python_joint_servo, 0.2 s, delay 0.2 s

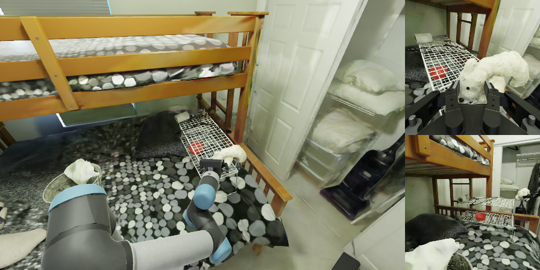R joints -210 -91 129 -193 -48 -27, 594 4 450, 92 25 -31, 30 -94 16, 44. Camera 29 -232 1075, 70 40 -60, 49 -87 0
arm.servo_j([-3.667, -1.584, 2.246, -3.370, -0.833, -0.466])
arm.gripper.move(0.044)

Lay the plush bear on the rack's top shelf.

arm.servo_j([-3.413, -1.399, 2.042, -3.433, -0.958, -0.314])
arm.gripper.move(0.006)
